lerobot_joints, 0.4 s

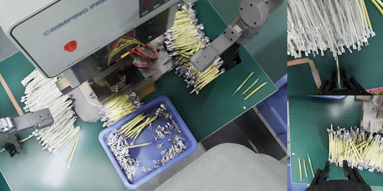R joints 92 82 -112 -118 15 23 63, 290 -277 98, -3 25 -97, 99 10 0, 29. L joints -75 53 97 -87 -3 25 -67, 428 276 19, 0 -3 -100, -99 17 0, 12. Camera 138 61 1070, 19 -13 -97, -57 -82 0
{"right_j1.pos": 92.2, "right_j2.pos": 82.2, "right_j3.pos": -111.5, "right_j4.pos": -117.5, "right_j5.pos": 14.9, "right_j6.pos": 23.3, "right_j7.pos": 63.4, "right_grip.pos": 40, "left_j1.pos": -74.5, "left_j2.pos": 52.7, "left_j3.pos": 97.2, "left_j4.pos": -87.1, "left_j5.pos": -3.3, "left_j6.pos": 25.1, "left_j7.pos": -67.5, "left_grip.pos": 16}

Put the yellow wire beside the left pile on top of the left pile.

{"right_j1.pos": 92.2, "right_j2.pos": 82.2, "right_j3.pos": -111.5, "right_j4.pos": -117.5, "right_j5.pos": 14.9, "right_j6.pos": 23.3, "right_j7.pos": 63.4, "right_grip.pos": 41, "left_j1.pos": -76.9, "left_j2.pos": 52.1, "left_j3.pos": 101.7, "left_j4.pos": -86.4, "left_j5.pos": -6.1, "left_j6.pos": 24.8, "left_j7.pos": -64.8, "left_grip.pos": 15}
